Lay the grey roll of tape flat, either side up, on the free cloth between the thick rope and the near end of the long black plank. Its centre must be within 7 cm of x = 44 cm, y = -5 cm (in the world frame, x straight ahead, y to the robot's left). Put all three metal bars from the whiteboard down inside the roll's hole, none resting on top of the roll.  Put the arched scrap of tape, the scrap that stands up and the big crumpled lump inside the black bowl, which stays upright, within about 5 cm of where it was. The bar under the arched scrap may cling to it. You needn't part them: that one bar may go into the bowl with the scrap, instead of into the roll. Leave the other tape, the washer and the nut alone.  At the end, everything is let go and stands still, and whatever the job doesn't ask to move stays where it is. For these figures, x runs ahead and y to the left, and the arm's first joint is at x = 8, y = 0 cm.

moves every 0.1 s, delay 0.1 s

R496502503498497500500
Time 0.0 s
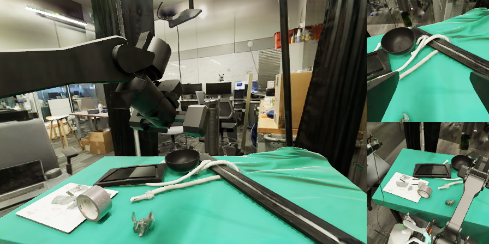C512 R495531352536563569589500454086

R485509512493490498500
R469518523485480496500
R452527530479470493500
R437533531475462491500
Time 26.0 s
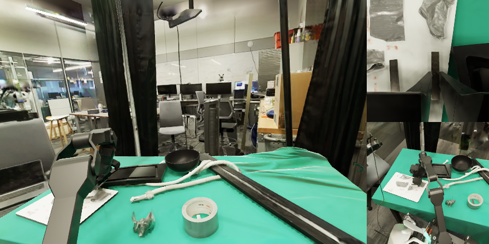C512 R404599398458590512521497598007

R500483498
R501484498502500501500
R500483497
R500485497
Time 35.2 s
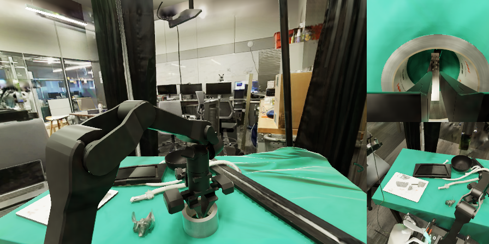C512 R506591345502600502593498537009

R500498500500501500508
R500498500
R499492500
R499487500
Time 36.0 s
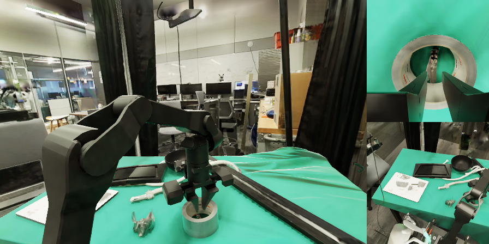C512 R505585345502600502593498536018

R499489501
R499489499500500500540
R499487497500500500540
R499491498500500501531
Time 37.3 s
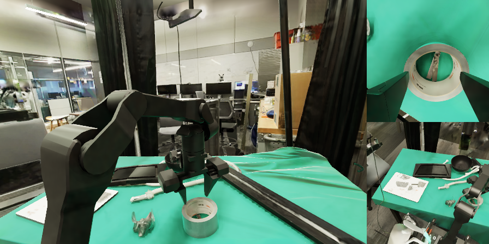C512 R501579350500600504590498543062

R432507558506473505500
R416509558506469506500
R402510552507466507500
R393510542506466508500
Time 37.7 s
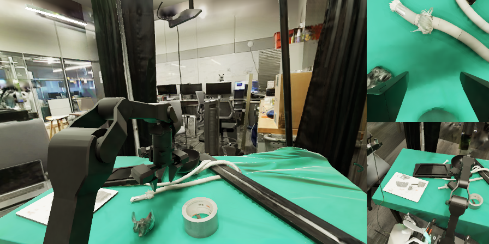C512 R472582372490599510567499574062

R391509530505467508500
R397509517505470507500
R410508507504474506500
R430506501503481505500
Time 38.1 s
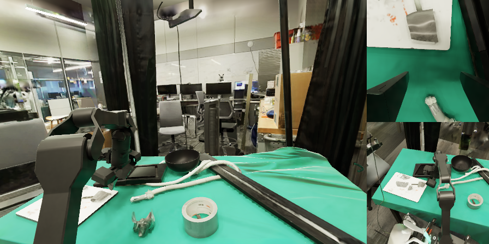C512 R430586382475596510529498596062

R458503499501489503500
R484502499500496501500
hold
hold
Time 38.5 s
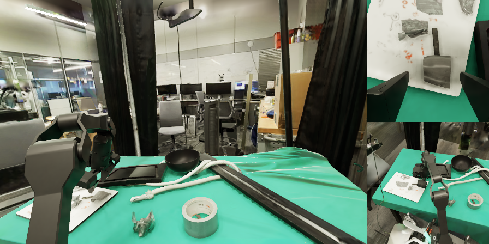C512 R415587382470595507515497599062

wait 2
R499506502
R497511504
R495514505499500500500
R495513505498500500500
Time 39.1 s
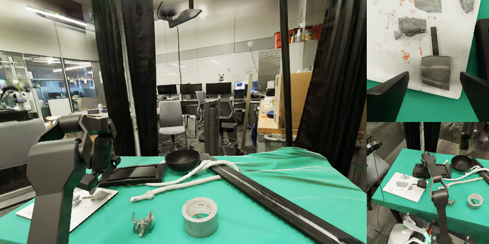C512 R414590383470595507515498599062

R495513505
R496512505499500500500
R497513503
R498514501
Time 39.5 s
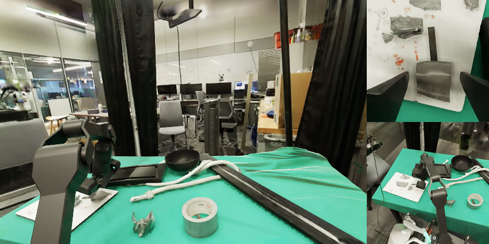C512 R413596385470595505515500599062

R498513501
R498507500
R499502500
R500500500500500500494
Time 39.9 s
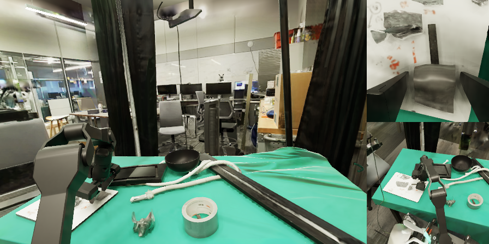C512 R412600385470595505515500599063

R500499501500500500494
R500499501500500500489
R500499500500500500489
R500500500500500500494
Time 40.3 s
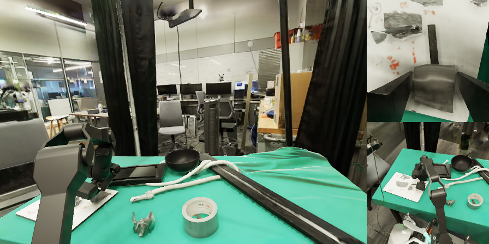C512 R412600385470595505515500599048

R500500500500500500489
R500501500500500500489
R500500500500500500489
R500500500500500500489
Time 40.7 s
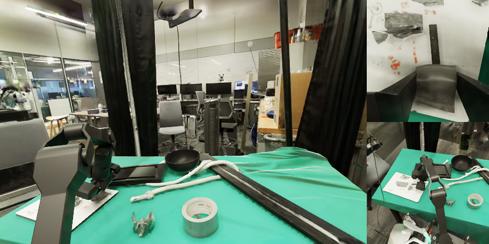C512 R412600385470595505515500599041

R499500500500500500494
R500500500500500500494
R501494499500500500494
R501488498500500500505
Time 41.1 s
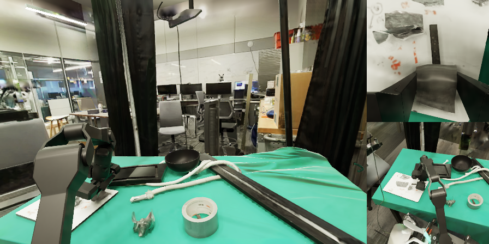C512 R412600385470595504515500599041

R501484497
R501484497
R501486497498508500500
R501486496495515501500
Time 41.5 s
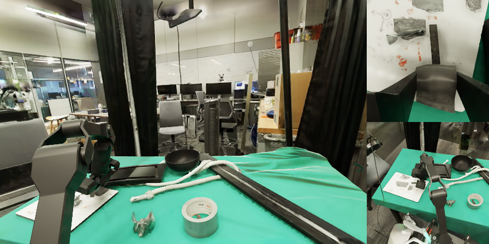C512 R412594384470595504516500599041

R501490498496512501500
R501490498497511501500
R501488497496515501500
R501490498496512501500
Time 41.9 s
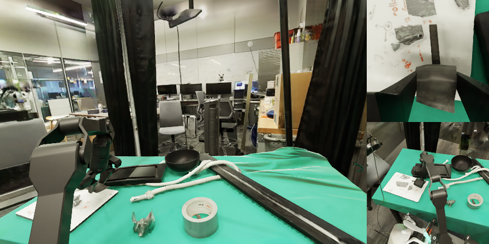C512 R413590383470595505534506594041

R501490498496512501500
R501487497495515501500
R501491498496512501500
R500496499499504500500
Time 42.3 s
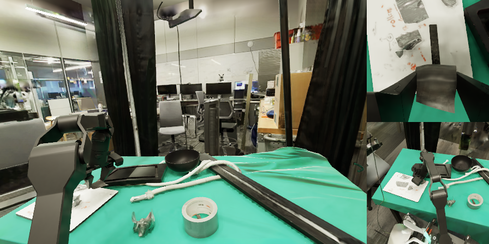C512 R413585382470595504551512585041

hold
hold
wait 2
R505499505501503500500
R517498519504511500500
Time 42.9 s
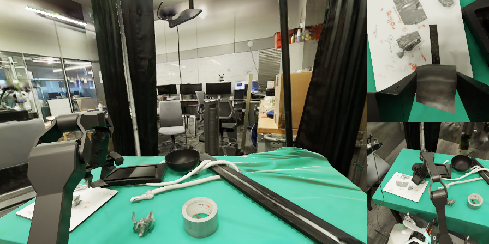C512 R413585382470595505553512584041

R536495538509521500500
R556491553513531500500
R574486560516538500500
R588481561518543502500
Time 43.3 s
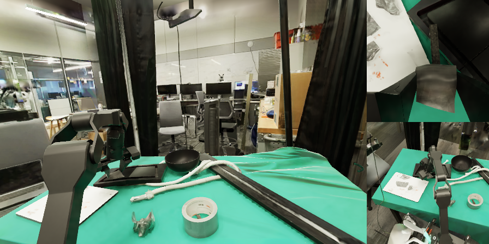C512 R429583398476593526577502564041

R598476555520544503500
R603472546521544504500
R601470534521541504500
R590471523519535504500
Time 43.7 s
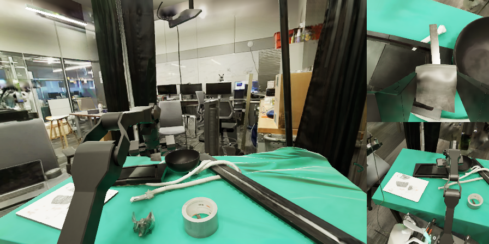C512 R469574419500581558600495508041

R570477512515526504500
R542485506509515502500
R516493502504506501500
R503498500
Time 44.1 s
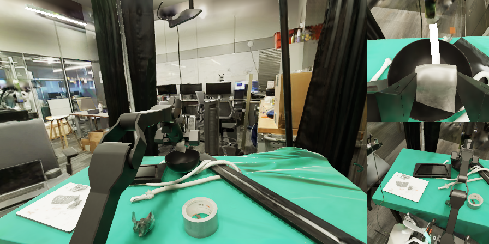C512 R493566424518570569597500475041

hold
hold
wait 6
R501521505497500501500
R502561512491500502500
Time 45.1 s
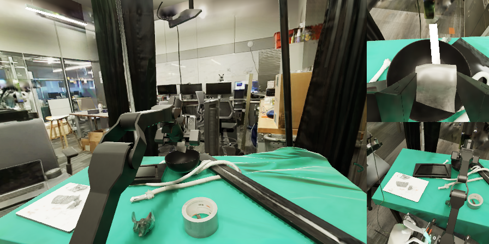C512 R494567424518570569597500475041

R502574512490500502500
R500546506494499501500
R500510502
R499496501
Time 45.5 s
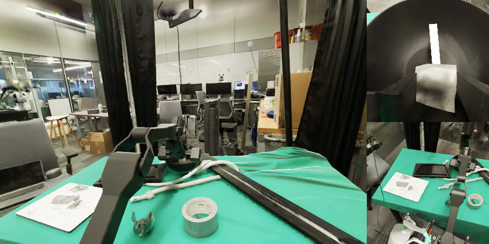C512 R494588427516577561597500475041

hold
hold
hold
hold
R501499500500500500515
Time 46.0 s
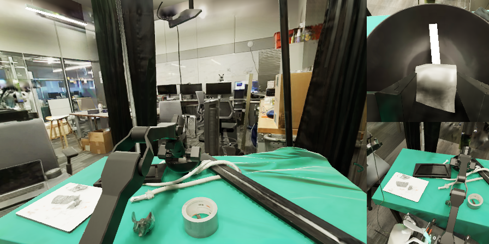C512 R494587427516577562597500475041

R500499500500500500515
R500499500500500500510
R500499499
R500494497
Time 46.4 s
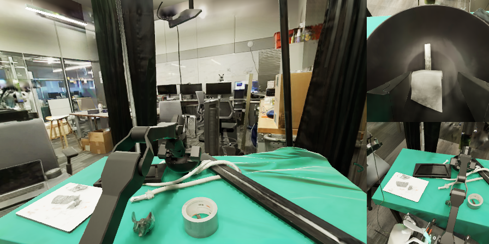C512 R494587427516577562597500475056

R499489496
R499485496
R499484496501500500500
R498486495
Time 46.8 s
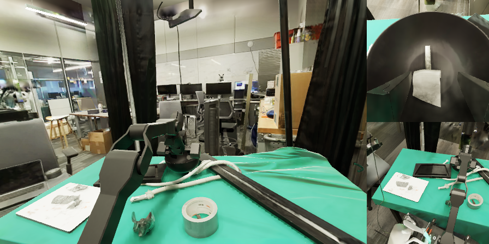C512 R493582426516577562597500475056

R498485495502500500500
R500487495
R499487496501500500494
R499486497501500499494
